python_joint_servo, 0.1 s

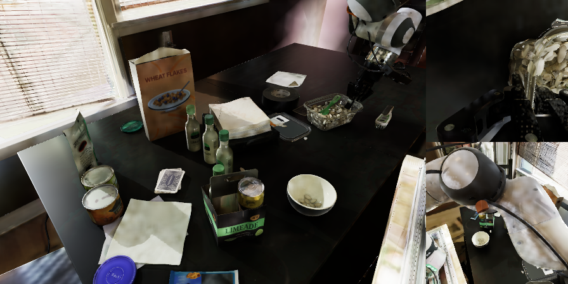R joints -22 67 -54 -93 73 101 -71, 330 -505 49, 23 36 -91, 46 78 42, 9. Camera 198 498 541, 51 -63 -59, -79 -61 -4
arm.servo_j([-0.380, 1.166, -0.940, -1.625, 1.281, 1.766, -1.246])
arm.gripper.move(0.009)

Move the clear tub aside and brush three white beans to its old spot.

arm.servo_j([-0.380, 1.171, -0.943, -1.613, 1.277, 1.756, -1.222])
arm.gripper.move(0.000)
